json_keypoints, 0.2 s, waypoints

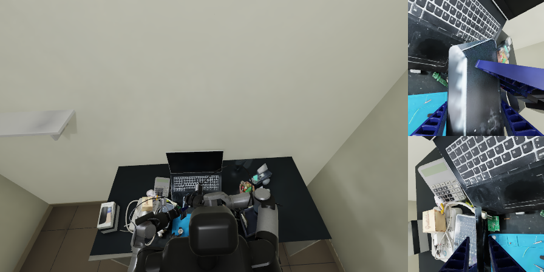R 390 107 192, 51 50 -70, -8 -78 -62, 26. L 343 123 181, 58 -67 -46, -9 -61 79, 66. Camera -97 1 1313, 68 -2 -73, -5 -100 -2
{"right": {"points": [328.6, 47.1, 275.3, 391.9, 124.9, 205.7, 388.3, 89.3, 177.5]}, "left": {"points": [272.8, 203.4, 235.8, 339.0, 96.4, 215.0, 346.4, 148.9, 147.0]}}

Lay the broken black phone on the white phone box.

{"right": {"points": [321.5, 38.6, 286.6, 384.8, 116.7, 217.0, 381.1, 80.6, 188.5]}, "left": {"points": [272.7, 203.6, 235.5, 339.4, 100.5, 209.7, 345.8, 145.0, 152.0]}}
